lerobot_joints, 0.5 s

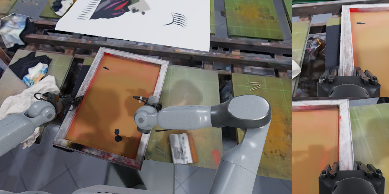R joints 35 67 -90 108 144 21 70, 521 -51 18, 60 -10 -80, -16 -99 0, 41. L joints 135 7 -77 -106 -92 20 -14, 516 392 21, 68 -11 -73, -17 -99 0, 41. Camera 136 -36 896, 42 4 -91, 10 -100 0
{"right_j1.pos": 34.5, "right_j2.pos": 67.0, "right_j3.pos": -90.2, "right_j4.pos": 108.2, "right_j5.pos": 143.6, "right_j6.pos": 21.1, "right_j7.pos": 70.4, "right_grip.pos": 45, "left_j1.pos": 134.9, "left_j2.pos": 6.6, "left_j3.pos": -76.9, "left_j4.pos": -106.0, "left_j5.pos": -91.9, "left_j6.pos": 20.0, "left_j7.pos": -14.3, "left_grip.pos": 45}

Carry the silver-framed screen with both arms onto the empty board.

{"right_j1.pos": 37.8, "right_j2.pos": 65.2, "right_j3.pos": -88.7, "right_j4.pos": 110.9, "right_j5.pos": 145.7, "right_j6.pos": 19.4, "right_j7.pos": 72.0, "right_grip.pos": 0, "left_j1.pos": 131.5, "left_j2.pos": 4.1, "left_j3.pos": -78.9, "left_j4.pos": -109.4, "left_j5.pos": -93.0, "left_j6.pos": 25.8, "left_j7.pos": -16.0, "left_grip.pos": 0}
